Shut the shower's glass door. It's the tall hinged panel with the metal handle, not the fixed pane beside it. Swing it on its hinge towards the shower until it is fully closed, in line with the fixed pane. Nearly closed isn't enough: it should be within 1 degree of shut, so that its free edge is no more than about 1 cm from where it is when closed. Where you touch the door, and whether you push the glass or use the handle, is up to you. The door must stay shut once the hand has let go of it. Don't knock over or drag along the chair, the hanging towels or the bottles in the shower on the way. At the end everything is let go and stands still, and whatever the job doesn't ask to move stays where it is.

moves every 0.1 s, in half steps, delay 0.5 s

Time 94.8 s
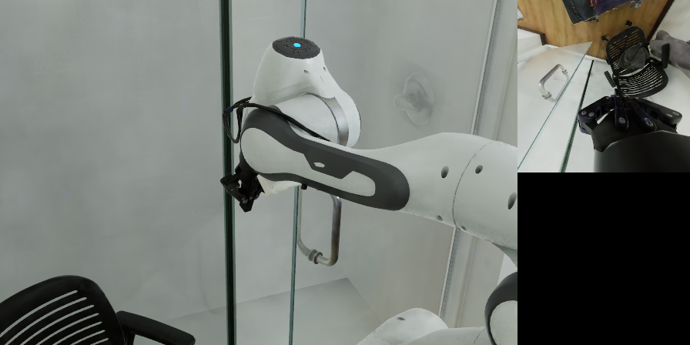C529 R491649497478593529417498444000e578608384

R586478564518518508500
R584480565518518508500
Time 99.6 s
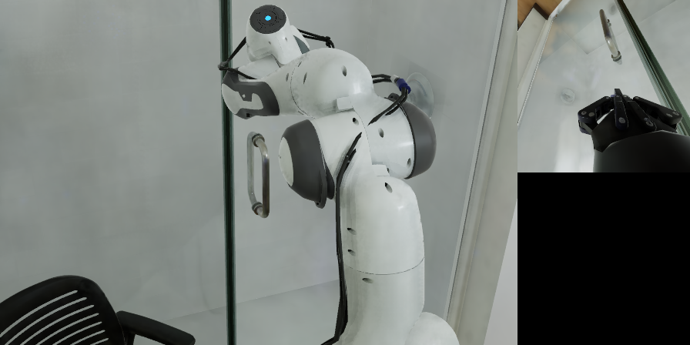C529 R504642610503571570403486518000e530597451

R506490517501506497500
R507490514501506497500
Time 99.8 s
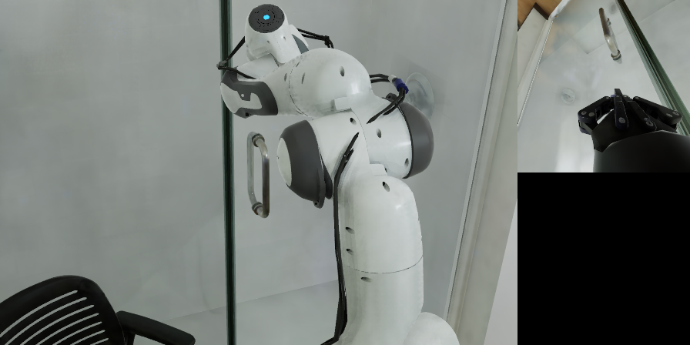C529 R503641611503571570403487518000e529598452

R509490512
R510490509
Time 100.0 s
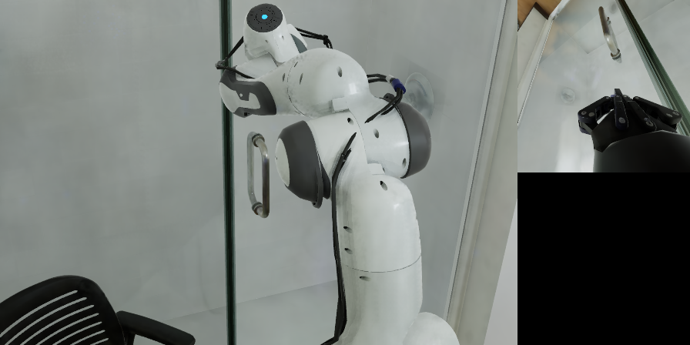C529 R503641612504571570403487519000e529598452

R510490509
R507492508
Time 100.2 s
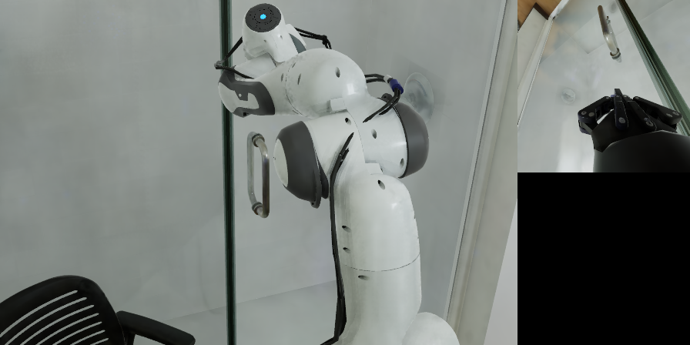C529 R503642613504571570403487519000e528599453

R505496507
hold
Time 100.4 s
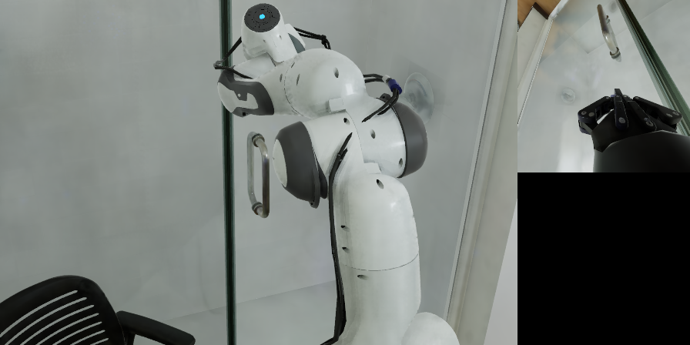C529 R502642613504571570403487520000e528599454

hold
hold
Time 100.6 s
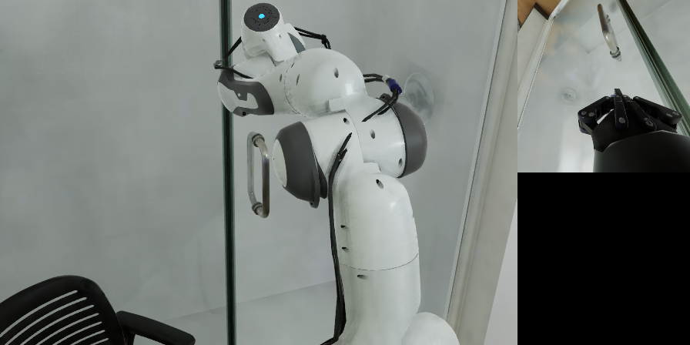C529 R503641614505571570403487520001e528599454

hold
R496482484
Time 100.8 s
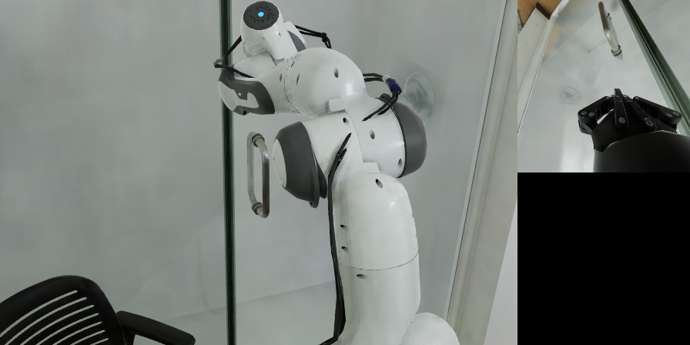C529 R504640614506571570403487522000e528599454

R494464466
R492438439500498500540
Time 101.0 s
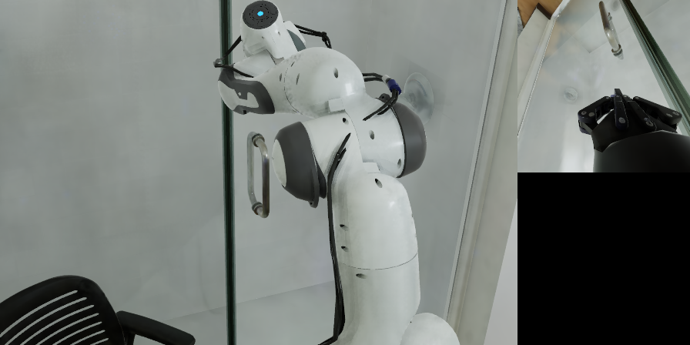C529 R504640614507571570403488522000e528600454

R490414410498498501540
R490406391496498501540
R490408380497498503540
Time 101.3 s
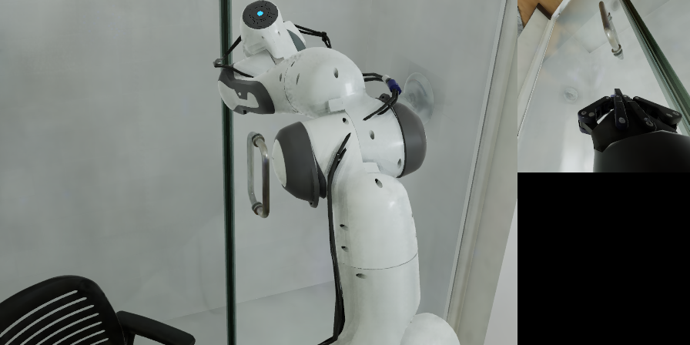C529 R504640614507571570403488522000e528599454

R492432392497496503540
R496460408495496504540
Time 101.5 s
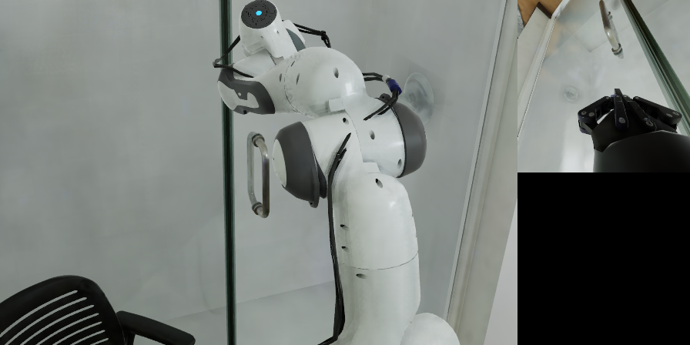C529 R504639614508570571403488522001e528599454

R497490433495496504538
R498508454494498502526
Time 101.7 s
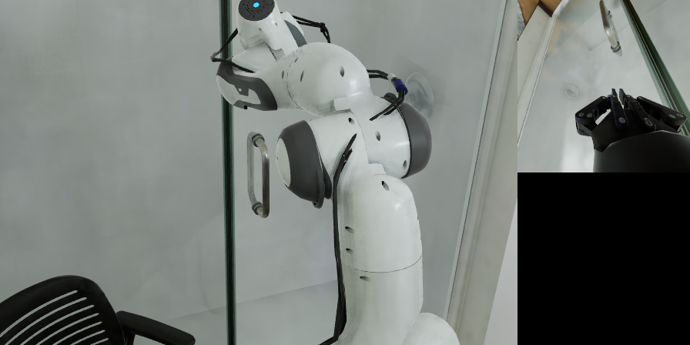C529 R503632610509570571403489522019e530598451

R496518467494498502514
R496520472
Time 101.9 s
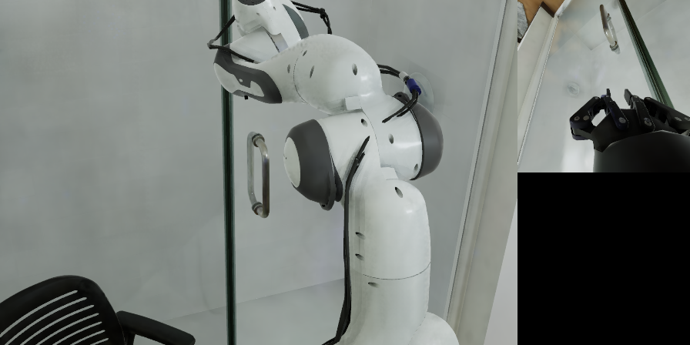C529 R502623604509569572403489523043e532595446

R495518474
R495514474
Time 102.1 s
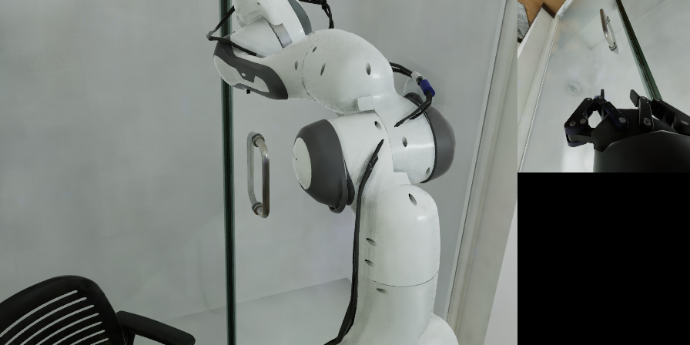C529 R502618599508569572403488522068e534594442

R497512475
R501506478
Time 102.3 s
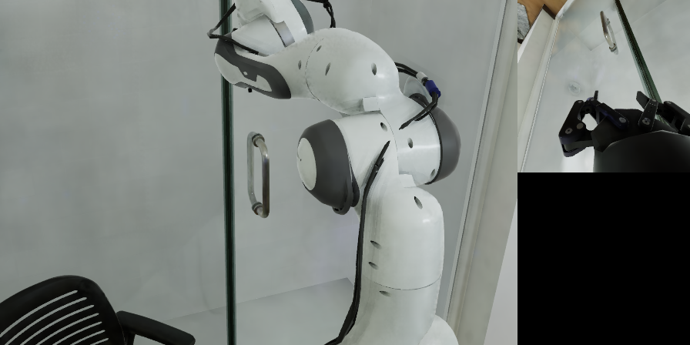C529 R502618598508569572403488523087e535593440

R505502485
R506500493
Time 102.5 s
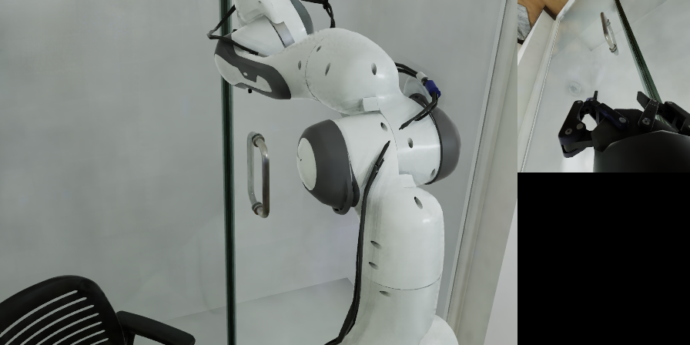C529 R502618597508570571403488523088e535593440

hold
R500500504
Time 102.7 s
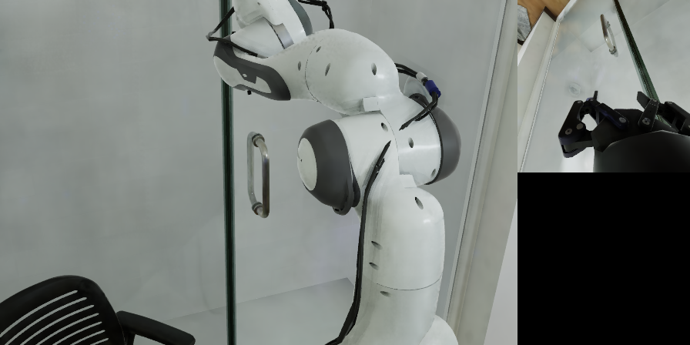C529 R502620597508570571403488522088e535593440

R496500506
R496500506
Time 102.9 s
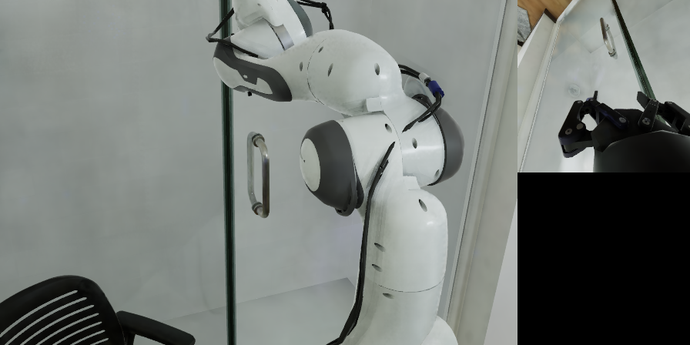C529 R501620595507571570403488522088e536593438

R498498507
R498498507
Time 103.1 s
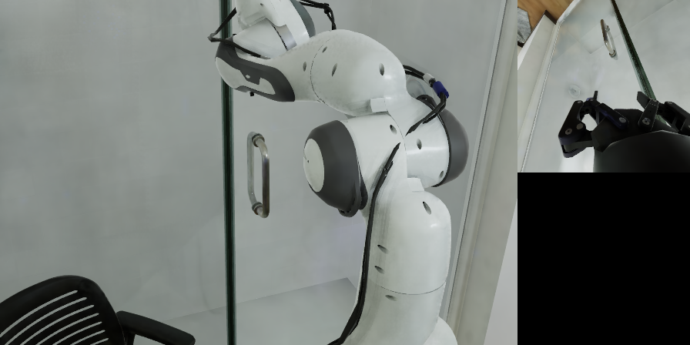C529 R502620594507571570403488522088e537592437

R500498506
R500498506
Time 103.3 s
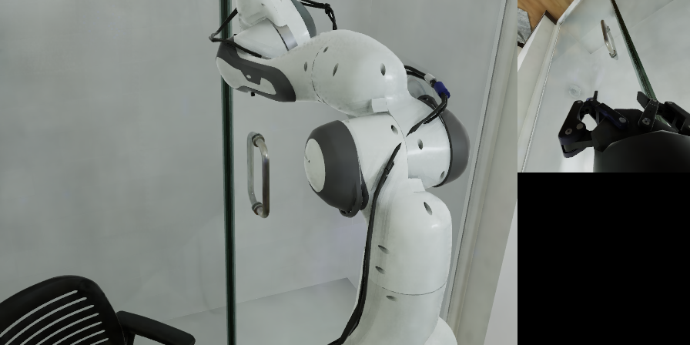C529 R502620593507571570403487522088e537592437

R500498506
R500498506
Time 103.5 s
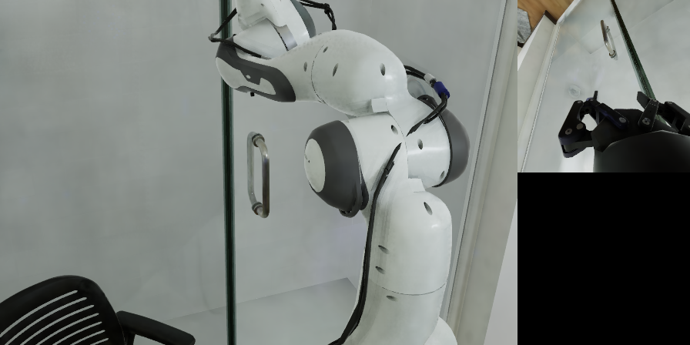C529 R502620593507571570403488522088e537592437

R500498506
R500498506
R500498506
R500498506
R501498504
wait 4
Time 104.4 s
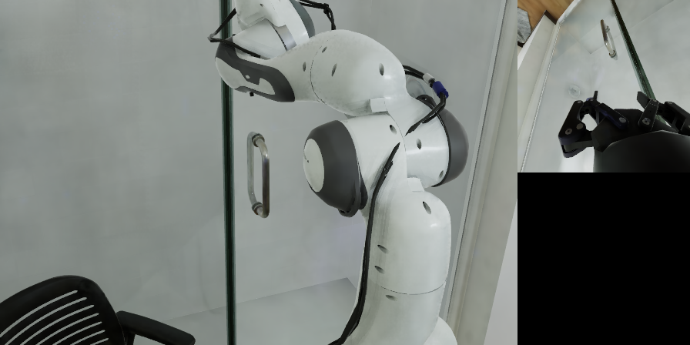C529 R502620594507571570403488522088e537592437

hold
hold
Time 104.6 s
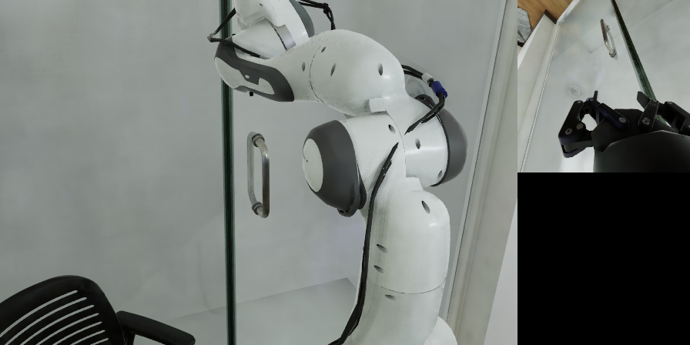C529 R502620594507571570403488522088e537593438

hold
hold
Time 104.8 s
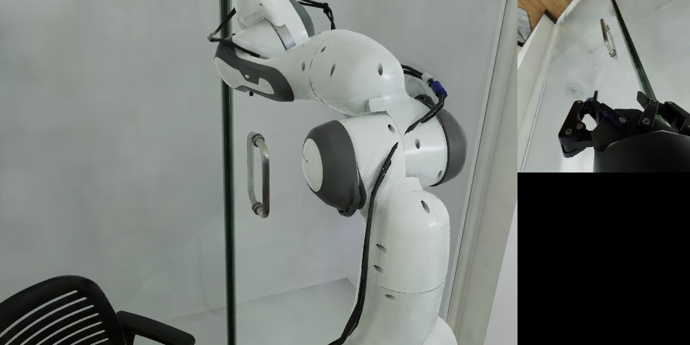C529 R502620594507571570403488522088e537593438

hold
hold
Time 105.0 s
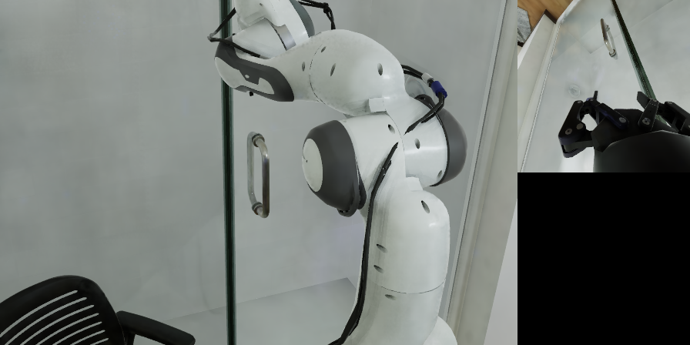C529 R502620594507571570403488522088e537593438

hold
hold
